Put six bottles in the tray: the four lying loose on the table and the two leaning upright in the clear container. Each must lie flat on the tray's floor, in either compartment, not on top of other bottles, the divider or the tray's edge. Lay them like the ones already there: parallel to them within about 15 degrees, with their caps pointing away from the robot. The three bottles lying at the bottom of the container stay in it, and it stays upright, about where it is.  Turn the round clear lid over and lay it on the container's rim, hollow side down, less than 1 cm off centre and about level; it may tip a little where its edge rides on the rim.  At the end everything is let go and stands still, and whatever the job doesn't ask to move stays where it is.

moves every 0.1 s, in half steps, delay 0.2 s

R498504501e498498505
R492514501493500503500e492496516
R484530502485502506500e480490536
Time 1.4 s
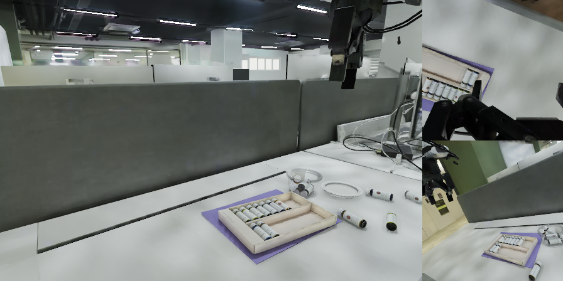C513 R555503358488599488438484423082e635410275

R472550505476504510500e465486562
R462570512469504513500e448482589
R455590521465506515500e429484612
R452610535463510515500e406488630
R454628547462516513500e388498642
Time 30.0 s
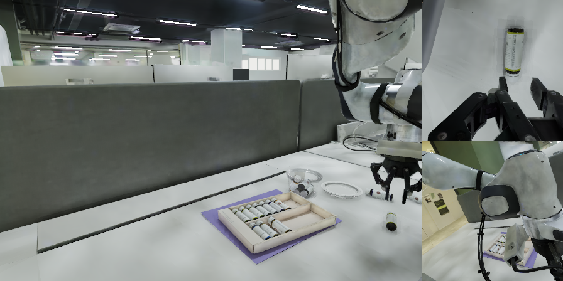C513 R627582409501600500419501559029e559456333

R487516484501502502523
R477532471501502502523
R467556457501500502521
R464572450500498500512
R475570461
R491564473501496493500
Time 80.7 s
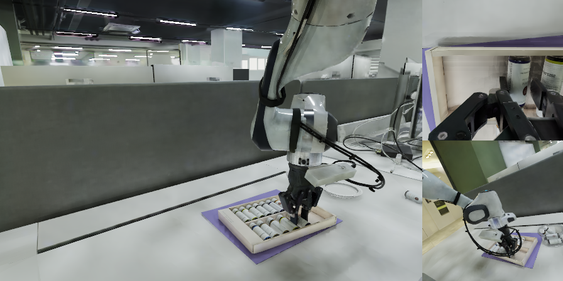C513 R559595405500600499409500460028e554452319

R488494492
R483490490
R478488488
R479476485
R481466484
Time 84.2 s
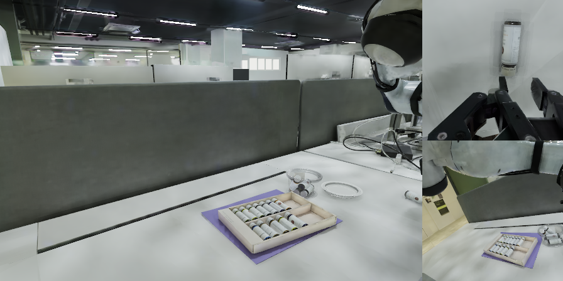C513 R672582429499600502596500527029e586467360

R492502508
R495502504
hold
hold
hold
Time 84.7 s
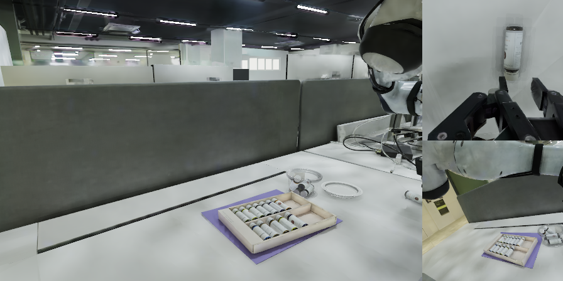C513 R670582430499600500597501525029e585470361

hold
R500496500
hold
hold
hold
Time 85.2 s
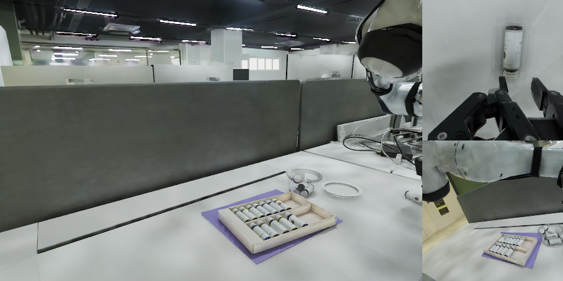C513 R670582430500600500597500525029e584471361

hold
R496518510501500502523
R492536523501500502523
R491558532498500501521
R495578539498500501512
R503582533
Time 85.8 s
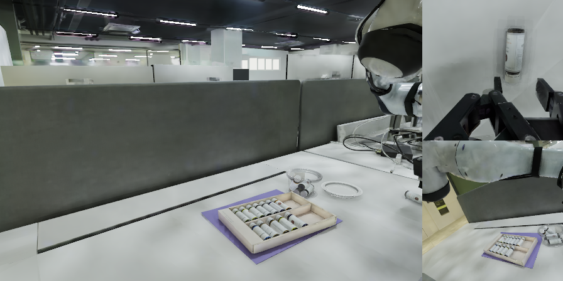C513 R669584431499600500597501524045e584472361

R511578526
R515556520
R515536515502502495500
R513520516502502495500
R511512515504500494500
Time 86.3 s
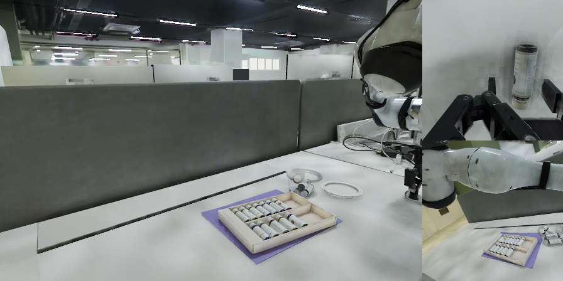C513 R667595434497600498597503524053e587479363

R510510513
R509510511
R508510508
R505508507
R503504503
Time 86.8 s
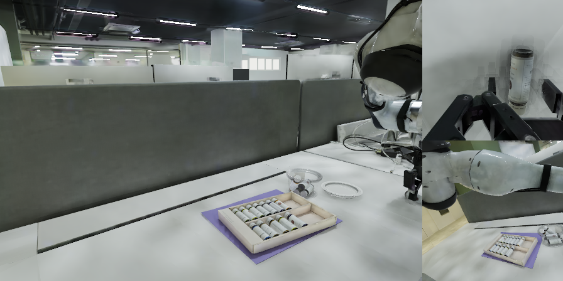C513 R668596436499600499597501524053e587480364

hold
hold
hold
hold
R500500500498500501460
R500500500498500501460
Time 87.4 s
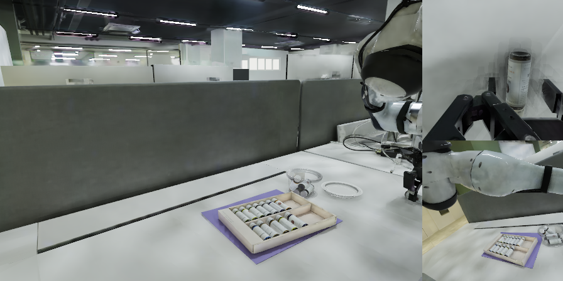C513 R669597436500600500597500524053e588480364

R499500498498500501460
R501500497498500501460
R500500496498500501468
R498498496498500501476
R498476496498498501477
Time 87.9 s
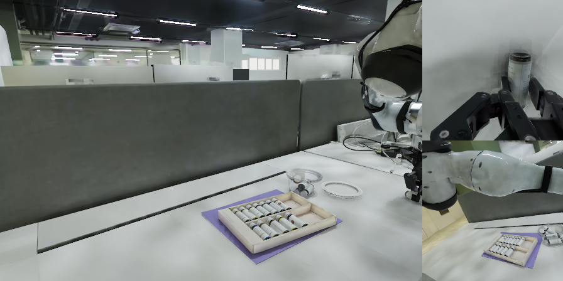C513 R669597437500600500597500524023e588480364

R496452495498496501477
R461438484496464502490
R421430472494432502490
R380440456491402504490
R356452440491386504490
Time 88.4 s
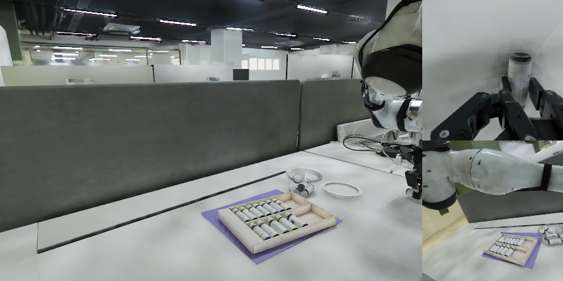C513 R669594437501600500595499532023e586479363

R350462430489378505490
R357468425491374504490
R368470427491372504490
R371470428492372506490
R371472430490372508490
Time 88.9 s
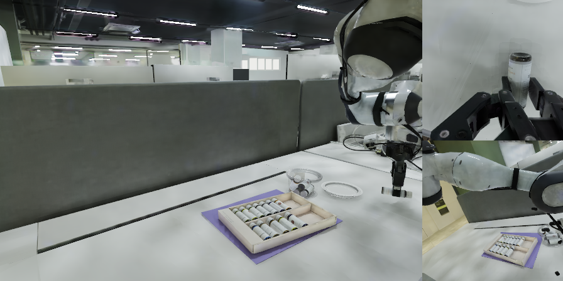C513 R643589432501600494551504586023e572471353

R371472430491374510490
R372474432489374511490
R372474432489372511490
R372474432488372514490
R372476432488372514490
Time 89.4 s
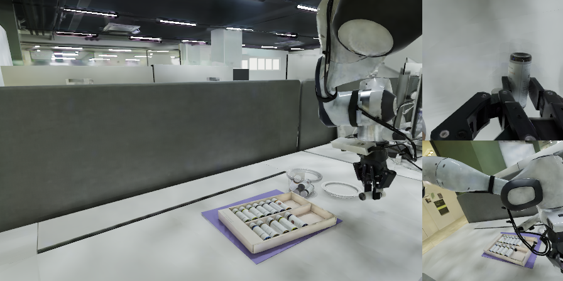C513 R619587424504599490474511596023e561464340

R374476431487372516490
R377476432487372516490
R379476433485374517490
R379476433486374519490
R383476436484376519490
